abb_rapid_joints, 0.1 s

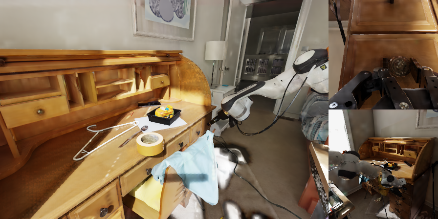R joints -64 90 39 -69 -2 181 -64, 669 -455 67, 69 -6 -73, 10 100 1, 33. Camera 358 609 585, 54 -77 -35, -82 -57 -2
MoveAbsJ [-64.2,90.5,39.2,-69.1,-2.2,180.8,-63.8], vmax, fine, tool0;
g_MoveTo 32.7;

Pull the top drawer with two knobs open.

MoveAbsJ [-74.0,86.1,40.1,-85.0,-4.6,186.9,-66.8], vmax, fine, tool0;
g_MoveTo 0.0;
